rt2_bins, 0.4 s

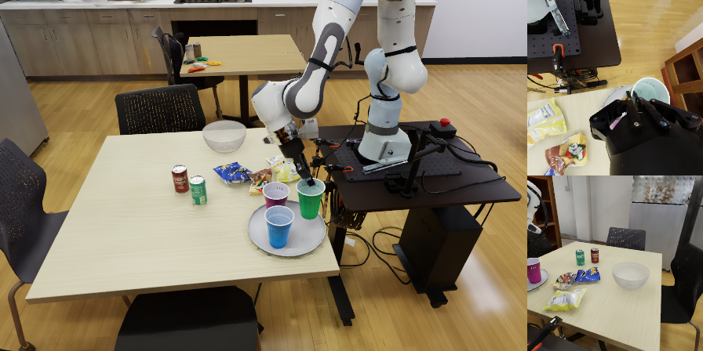R 328 252 164, -46 24 -85, 17 97 18, 8. Camera 578 1133 859, -9 -80 -60, -99 11 0

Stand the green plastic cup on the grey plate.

0 129 128 112 129 128 128 234
